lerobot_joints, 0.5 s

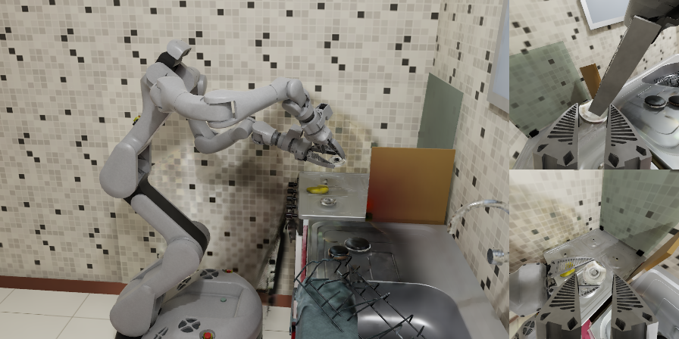R joints 38 -55 -82 -108 92 -54 -2, 616 -11 251, 42 54 -73, 79 -61 0, 82. L joints 52 17 27 -133 9 48 0, 627 19 215, 93 -31 -21, -37 -85 -38, 67. Base. Camera 536 -1796 825, -12 93 -34, 99 13 0
{"right_j1.pos": 38.3, "right_j2.pos": -54.6, "right_j3.pos": -81.6, "right_j4.pos": -108.1, "right_j5.pos": 92.2, "right_j6.pos": -53.5, "right_j7.pos": -1.6, "right_grip.pos": 68, "left_j1.pos": 52.1, "left_j2.pos": 17.4, "left_j3.pos": 27.1, "left_j4.pos": -133.1, "left_j5.pos": 9.5, "left_j6.pos": 48.0, "left_j7.pos": -0.3, "left_grip.pos": 56, "forward.pos": 0.0, "left.pos": 0.0, "turn_left.pos": 0.0}

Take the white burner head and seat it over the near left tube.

{"right_j1.pos": 40.8, "right_j2.pos": -60.1, "right_j3.pos": -80.4, "right_j4.pos": -111.2, "right_j5.pos": 92.8, "right_j6.pos": -56.0, "right_j7.pos": 1.4, "right_grip.pos": 69, "left_j1.pos": 52.1, "left_j2.pos": 17.4, "left_j3.pos": 27.1, "left_j4.pos": -133.1, "left_j5.pos": 9.5, "left_j6.pos": 48.0, "left_j7.pos": -0.2, "left_grip.pos": 51, "forward.pos": -0.2, "left.pos": -0.3, "turn_left.pos": 0.0}
